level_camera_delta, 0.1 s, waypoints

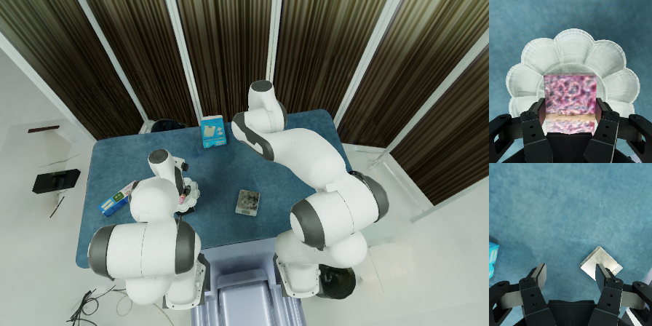R 46 928 631, 0 100 0, 51 0 -86, 59. L -317 1095 474, -2 100 2, 97 2 -25, 56. Camera 1233, -1 87 50, 100 1 0

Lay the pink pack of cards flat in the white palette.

R501500499500500500501 L501505503497502499460
